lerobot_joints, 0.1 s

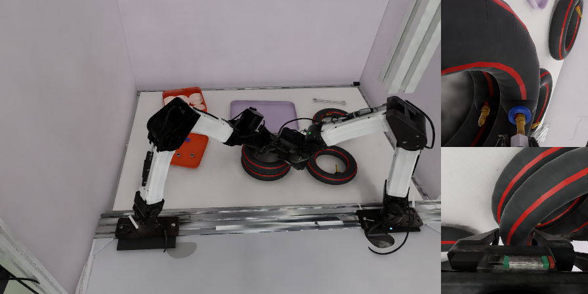R joints 65 100 62 -31 32 93, 236 -98 71, 59 5 -81, 42 84 35, 43. L joints -55 111 68 7 10 -86, 279 -50 102, 31 -75 -59, 27 -52 81, 11. Camera -560 187 939, 71 -3 -71, -4 -100 0
{"right_j1.pos": 65.2, "right_j2.pos": 100.1, "right_j3.pos": 62.2, "right_j4.pos": -31.4, "right_j5.pos": 31.6, "right_j6.pos": 92.5, "right_grip.pos": 48, "left_j1.pos": -55.0, "left_j2.pos": 110.8, "left_j3.pos": 67.5, "left_j4.pos": 7.4, "left_j5.pos": 10.1, "left_j6.pos": -85.8, "left_grip.pos": 13}

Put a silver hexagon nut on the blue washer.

{"right_j1.pos": 65.2, "right_j2.pos": 100.1, "right_j3.pos": 62.1, "right_j4.pos": -31.7, "right_j5.pos": 30.5, "right_j6.pos": 91.7, "right_grip.pos": 36, "left_j1.pos": -55.3, "left_j2.pos": 112.8, "left_j3.pos": 69.1, "left_j4.pos": 8.2, "left_j5.pos": 9.5, "left_j6.pos": -86.1, "left_grip.pos": 0}
